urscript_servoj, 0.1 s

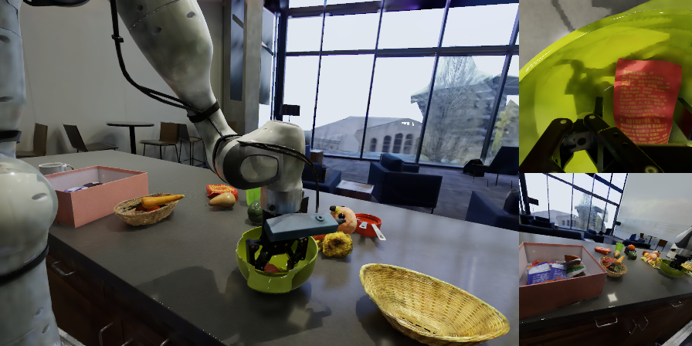R joints -7 4 -31 -146 4 149 -86, 352 -284 19, 0 -1 -100, -69 72 0, 69. Camera -127 -444 382, 89 39 -23, 41 -91 4
servoj([-0.1209, 0.0711, -0.5428, -2.5541, 0.0746, 2.6072, -1.4981])
rq_move(56)

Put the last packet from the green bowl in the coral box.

servoj([-0.1174, 0.0693, -0.5429, -2.5646, 0.0748, 2.6103, -1.4979])
rq_move(58)
